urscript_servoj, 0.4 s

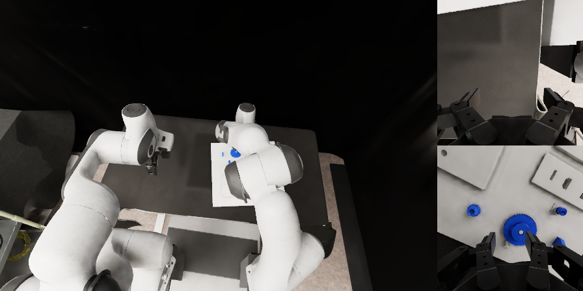R joints 39 33 -25 -112 21 141 100, 596 -95 73, 0 0 -100, -59 81 0, 42. L joints 0 -40 0 -153 0 112 45, 327 250 316, -2 -1 -100, -100 0 2, 85. Camera -81 -23 1156, 53 4 -85, 10 -100 2
servoj([0.6812, 0.5808, -0.4390, -1.9508, 0.3750, 2.4524, 1.7406]) # right
rq_move(129) # right
servoj([0.0060, -0.7057, 0.0038, -2.6777, -0.0072, 1.9545, 0.7898]) # left
rq_move(0) # left

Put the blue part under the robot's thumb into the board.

servoj([0.6082, 0.5671, -0.4407, -1.9758, 0.3784, 2.4617, 1.6569]) # right
